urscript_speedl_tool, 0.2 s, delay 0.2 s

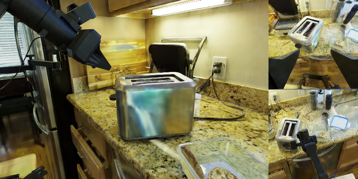R -89 56 407, 60 67 44, 55 5 -83, 86. Camera 333, -1 30 95, 100 3 0

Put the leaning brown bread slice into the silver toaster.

speedl(in_tool([0.025, 0.055, 0.076, -0.29, -0.20, 0.79]), a=5)
rq_move(0)
